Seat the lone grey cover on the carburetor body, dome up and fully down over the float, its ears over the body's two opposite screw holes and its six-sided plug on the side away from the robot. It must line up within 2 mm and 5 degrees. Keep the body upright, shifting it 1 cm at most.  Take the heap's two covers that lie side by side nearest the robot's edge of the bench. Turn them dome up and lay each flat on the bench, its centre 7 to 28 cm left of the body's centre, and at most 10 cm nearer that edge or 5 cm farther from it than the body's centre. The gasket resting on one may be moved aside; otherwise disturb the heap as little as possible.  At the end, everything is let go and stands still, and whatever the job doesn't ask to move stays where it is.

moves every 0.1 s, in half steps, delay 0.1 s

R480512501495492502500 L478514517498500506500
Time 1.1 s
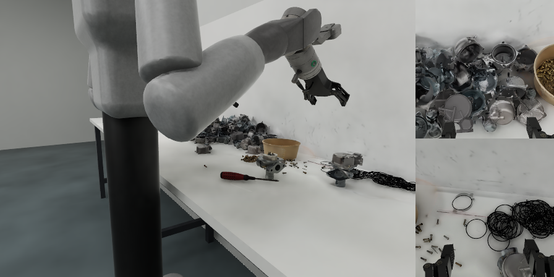C511 R587510424561558555567500426072e496502333 L528518518573560533541501409073e409504476

R463526500489484506500 L458530533495502511500
R458530502488482508500 L451536540495500513500
R458528502489482506500 L449536540494500515500
R456530501488480508500e528470453 L448536541494500515500e459462548
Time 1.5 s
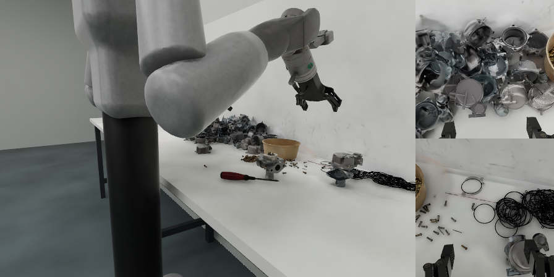C511 R580515424553563556574498433072e498500328 L521523523569566530539500408073e405501480

R457530499488482508500e534468455 L450534542496500514500e457456551
R462528497487482505500 L447536545498500514500
R456528501487480505500 L446538541494502515500
R461526501487482505500 L451534540495500513500
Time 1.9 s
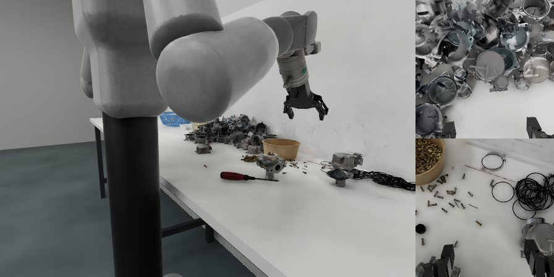C511 R571521424541571557582497443072e503494320 L512530531563573526538500408073e397494488

R461526501489482506500 L450532542496500514500e469450543
R458528502489482506500e541464474 L447536539494502515500e467440549
R459528500489482506500e545462475 L446536542498502516500
R464528498487482505500 L450536538495500513500
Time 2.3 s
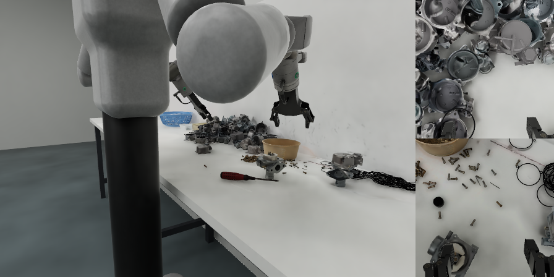C511 R562527425530577556589498455072e509489316 L502536539556580522537500407073e392485496

R463526500489484506500 L454532537495500513500
R470522500490486504500 L458528534497500512500e488450534
R477518499492488503500e536470491 L469522524496500509500e489452532
R478516500494490504500e539466490 L474518515499500508500
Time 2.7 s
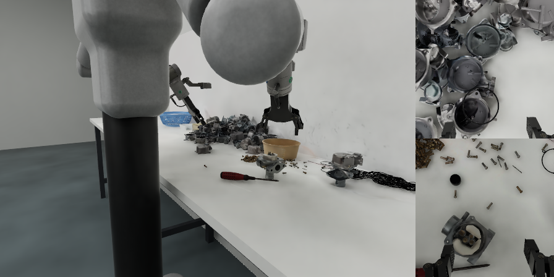C511 R555531425521582553594499465072e515485315 L494542545550584519537500407073e389477502

R484516496493490501500 L486512507
R485512500493492501500 L492508503
R487510499495494502500 L491506505e498476516
R488508502497494503500e527476498 L494506504499500502500e499472519
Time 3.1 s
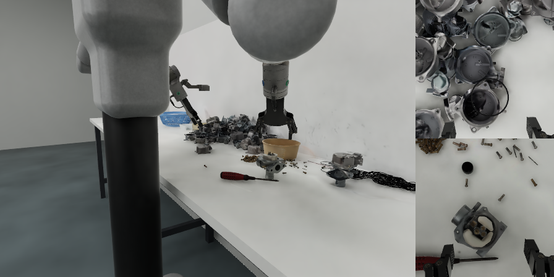C511 R551534425516585550596499471072e520481314 L492543547548585519537500407073e388474504

R489508500497494501500e532470496 L490508504
R494508498496494498500 L492506503498500504500
R492510499495494502500 L494504504
R494506500 L497502503
